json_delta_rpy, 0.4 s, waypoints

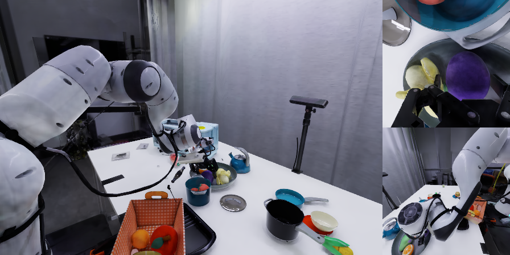R 682 255 29, 24 -20 -95, -42 86 -29, 86. Camera 121 -423 552, 55 79 -27, 82 -57 -3

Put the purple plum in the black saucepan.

{"arm": {"position": {"x": 1.0, "y": -1.3, "z": 0.9}, "rotation": {"roll": 0.3, "pitch": 0.6, "yaw": 1.0}, "grip": 0.36}}
